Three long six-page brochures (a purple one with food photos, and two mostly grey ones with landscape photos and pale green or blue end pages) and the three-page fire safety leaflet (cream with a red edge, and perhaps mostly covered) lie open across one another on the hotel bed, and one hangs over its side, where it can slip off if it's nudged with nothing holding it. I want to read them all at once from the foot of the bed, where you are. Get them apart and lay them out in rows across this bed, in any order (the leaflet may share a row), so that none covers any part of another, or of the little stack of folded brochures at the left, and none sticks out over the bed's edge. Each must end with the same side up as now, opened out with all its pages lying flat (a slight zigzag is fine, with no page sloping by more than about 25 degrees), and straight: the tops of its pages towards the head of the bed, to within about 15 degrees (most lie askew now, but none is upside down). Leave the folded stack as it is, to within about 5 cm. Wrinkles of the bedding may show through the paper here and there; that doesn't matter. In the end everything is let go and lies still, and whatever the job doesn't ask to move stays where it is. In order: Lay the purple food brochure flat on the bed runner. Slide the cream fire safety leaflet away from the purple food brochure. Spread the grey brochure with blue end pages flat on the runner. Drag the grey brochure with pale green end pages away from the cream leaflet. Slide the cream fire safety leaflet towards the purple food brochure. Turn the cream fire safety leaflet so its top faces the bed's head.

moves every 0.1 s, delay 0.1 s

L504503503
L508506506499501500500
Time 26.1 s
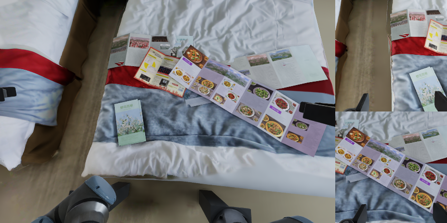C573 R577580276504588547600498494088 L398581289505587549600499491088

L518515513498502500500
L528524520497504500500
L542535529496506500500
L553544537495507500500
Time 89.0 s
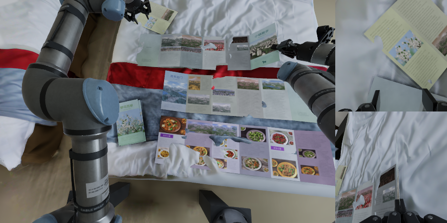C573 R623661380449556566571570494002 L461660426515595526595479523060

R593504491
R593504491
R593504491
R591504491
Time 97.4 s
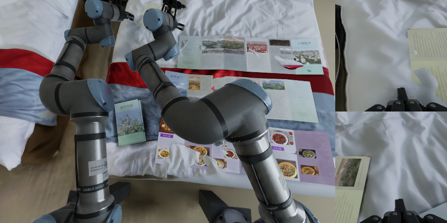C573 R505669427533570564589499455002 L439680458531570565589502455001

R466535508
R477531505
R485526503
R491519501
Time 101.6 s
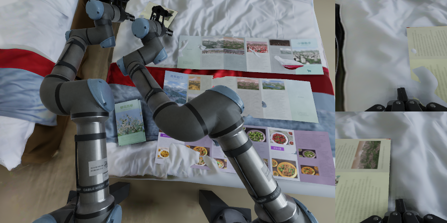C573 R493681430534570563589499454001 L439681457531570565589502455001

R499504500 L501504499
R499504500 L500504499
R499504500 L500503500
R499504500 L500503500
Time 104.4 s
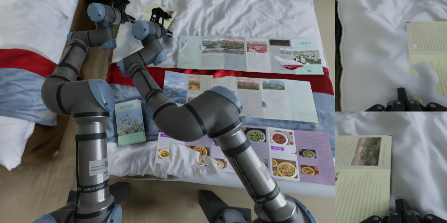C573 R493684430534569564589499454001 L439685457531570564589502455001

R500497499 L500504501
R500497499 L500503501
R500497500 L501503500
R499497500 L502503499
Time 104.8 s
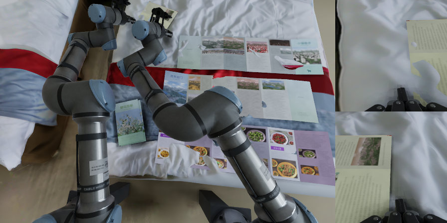C573 R492684430534569564589499454001 L439686457531570564589502455001

R498497501 L503503499
R497497501 L503503498
R497498501 L503503498
R497501501 L504503497
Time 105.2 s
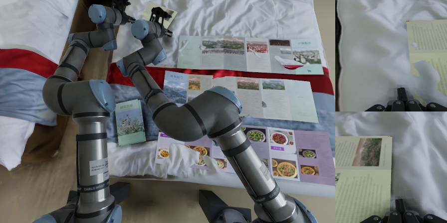C573 R492683430534569564589499454001 L440686457531569565589502455001

R497501501 L505503497
R497501501 L505503497
R498501501 L504503498
R498501500 L504503498
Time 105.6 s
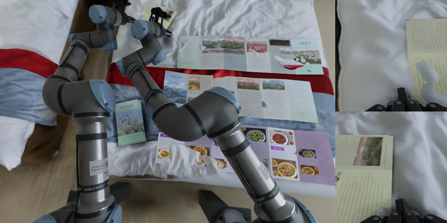C573 R492683431534569563589499454001 L440686457531569565589503455001

L504503498
L504502498
R500500500 L500500500
hold
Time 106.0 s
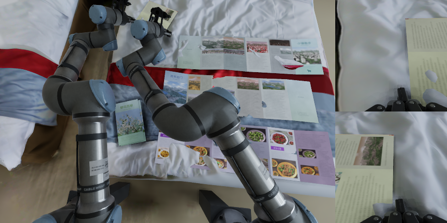C573 R491684431534569564589499454001 L440686457531569565589503455000

L499499500
L499498501
hold
hold
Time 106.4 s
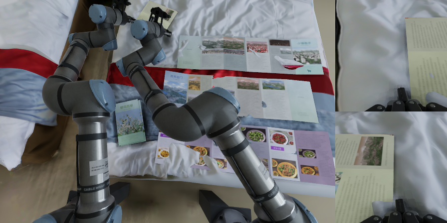C573 R491684431534569564589499454001 L440686457531570565589502455001

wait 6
R500496500 L500500500
R500493500 L499499500
R500492500
R501489499 L499498500
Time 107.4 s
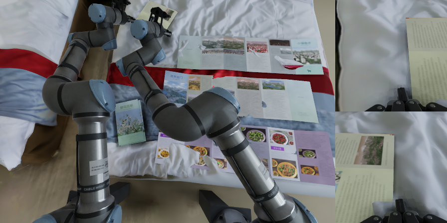C573 R491684431534570563589498454001 L440685457531570565589502455001

R502487499 L499497501
R503485499 L499497501
R503487499 L499496501
R505489499 L499497501
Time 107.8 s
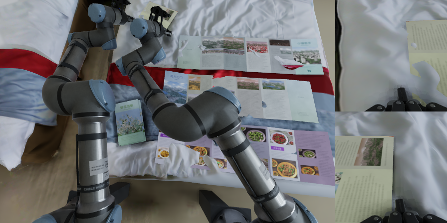C573 R491682430534570563589498454001 L439685457531570564589502455001

R506491498 L500498500
R507493498
R507494498
R505494499
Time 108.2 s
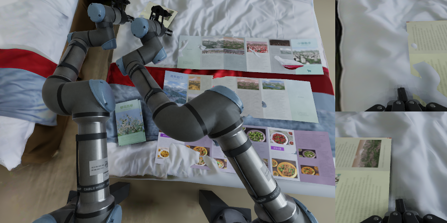C573 R493681430534570563589498454001 L439685457531570564589502455001

R503496499
R502497500
R501498500 L500498500
R501499501
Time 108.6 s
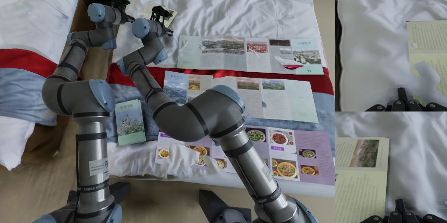C573 R493681429534570563589498454001 L439685457531570564589502455001

hold
R501499501
hold
R501501501
R501502500
R501503500
R500504500
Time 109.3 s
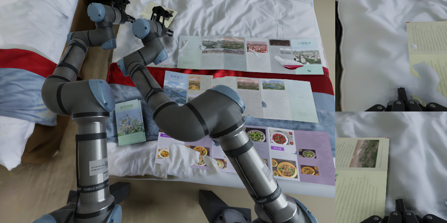C573 R494681429534570563589499454001 L439684457531570565589502455001

R500504500
R500504500
R500504500
R500502500
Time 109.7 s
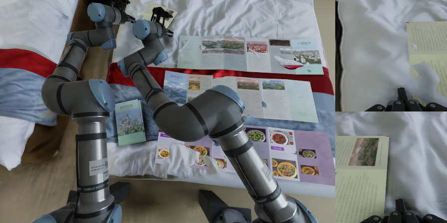C573 R494683429534570563589498454001 L439684457531570565589502455001

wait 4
R500500501 L500501500
L500502500
R499500501 L500503500
R499499502 L500504500
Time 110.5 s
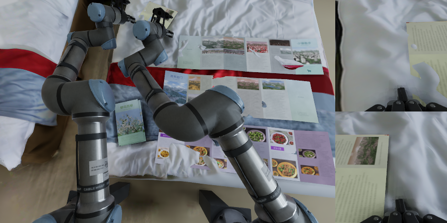C573 R494683429534570563589499454001 L439684457531570565589502455001

R498499502 L500505500
R497499502 L501504500
R497499501 L501502500
R496499501 L502502499
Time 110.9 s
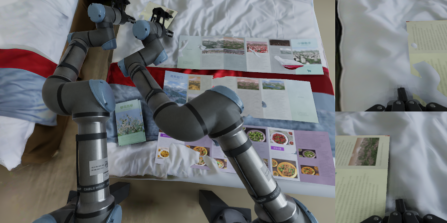C573 R493683430534569563589499454001 L439685457531570564589502455001

R496499501 L502501499
R497500501 L502501499
R498500501 L502502499
hold
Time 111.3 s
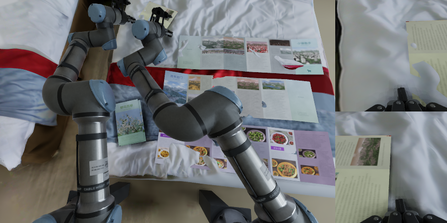C573 R493683430534569563589499454001 L440685457531570565589502455001

hold
hold
hold
hold
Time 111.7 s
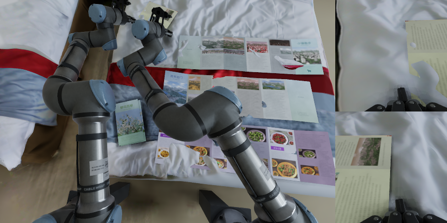C573 R492683430534570563589499454001 L440686457531570565589502455001

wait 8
L502499499
R499500500 L502499499
L502499498
L503499498
L502499499
hold
hold
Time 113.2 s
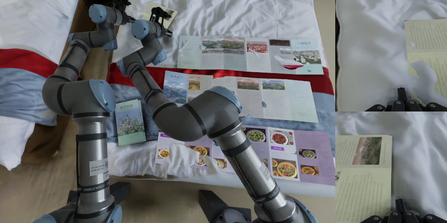C573 R492683430534570563589499454001 L440686457531570564589502455001

hold
R500498500 L501497500
R500496500 L501496500
R500493500 L500494500
R500491500 L500492500
R499488501 L500491499
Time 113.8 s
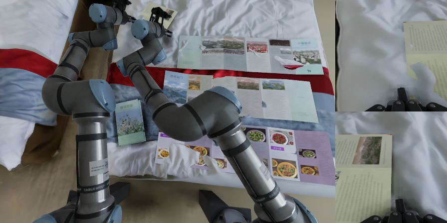C573 R492683430534570563589498454001 L441684457531570565589502455001

R498485502 L501491499
R499487502 L501493499
R499489502 L501495499
R499492501 L501498499
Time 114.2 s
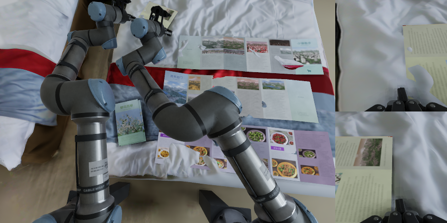C573 R492681430534570563589498454001 L441682456531570565589502455001

R499493501 L502499499
R500494501
R500494501
R500494501
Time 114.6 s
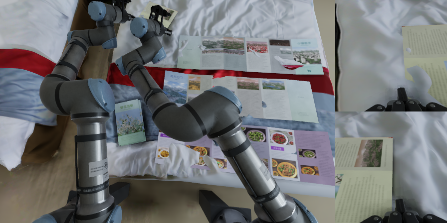C573 R492681430534570563589498454001 L442682456531570565589502455001

R500496500
R500497500
hold
hold
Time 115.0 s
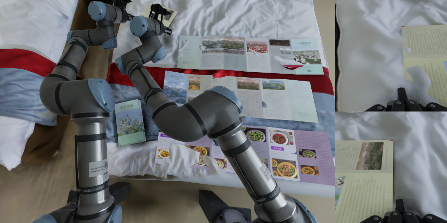C573 R492679431534569563589499454001 L442682456531570565589502455001

R501502500
R500502500
R500502500
R500502500
R500502500
R500502500
hold
hold
R500502500
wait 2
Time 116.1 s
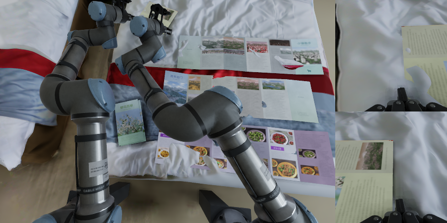C573 R492680431534569563589499454001 L442682456531570565589502455001

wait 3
R502500499 L498500501
R503500498 L496500502
R504500498 L494500502
R504498498 L495501502
R503497499 L497504501
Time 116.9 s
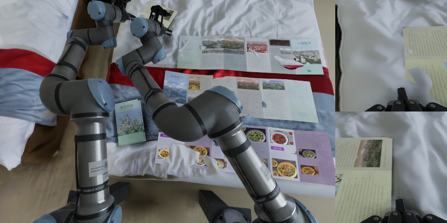C573 R492681430534570563589498454001 L441681457531570565589502455001

R502498500 L498506500
R501499500 L499507500
R500500501 L499507500
R500501501 L500507500
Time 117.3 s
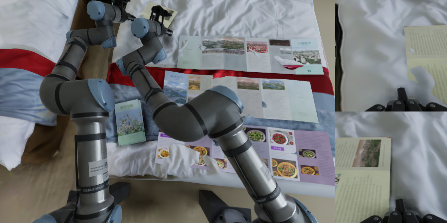C573 R493681430534570563589498454001 L440682457531570565589502455001

L500506500
R500502501 L500506500
R500503500 L500506500
R500504500 L500506500
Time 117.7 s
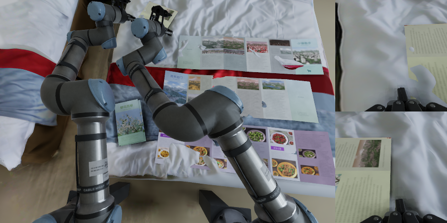C573 R493681430534570563589498454001 L440683457531570565589502455001

R500504500 L500506500
R500505500 L500506499
R501505500 L500506499
R501505500 L500506499
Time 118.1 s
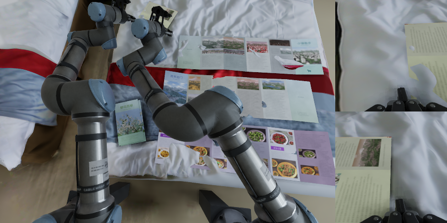C573 R492682430534569563589499454001 L440683457531570565589502455001

R500505500 L500507499
R500504500 L500507499
R500504500 L500506499
R500502500 L500505499
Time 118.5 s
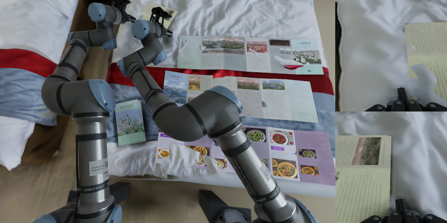C573 R493683430534570563589498454001 L440684457531570565589502455001

L500504499
L500504499
L500503500
L500503500
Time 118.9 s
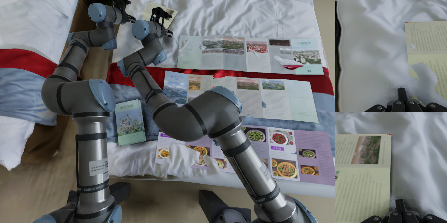C573 R493683430534570563589498454001 L440685457531570565589502455001

hold
hold
L500498500
L500498500
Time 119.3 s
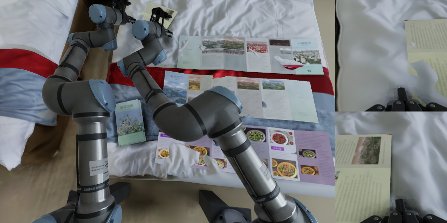C573 R492683430534570563589499454001 L440686457531570564589502455001

L500498500
L500498500
L500498500
L500498500
L500498500
L500498500
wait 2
L500501500
hold
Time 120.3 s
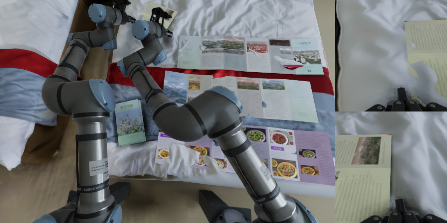C573 R492683430534570563589499454001 L440685457531570565589502455001

L500502500
L500503500
L500504500
L500504500
L500505500
L500505500
L500504500
L500504500
L500504500
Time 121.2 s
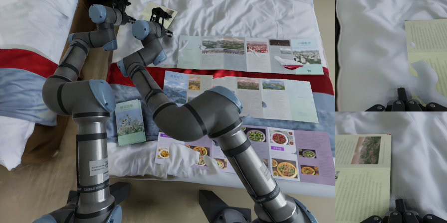C573 R493683430534570563589499454001 L440686457531570565589502455001

L500500500
hold
L500499499
L500498500
L500497500
L500496500
L500495501
L499495501
L499494502
L499494502
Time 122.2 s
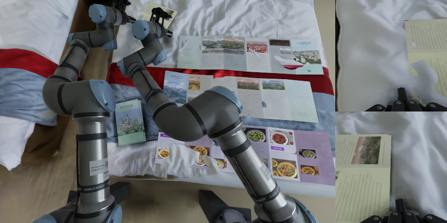C573 R493683430534570563589499454001 L440686457531570564589502455001

L499495501
L499496501
L500497500
R499500501 L501497500
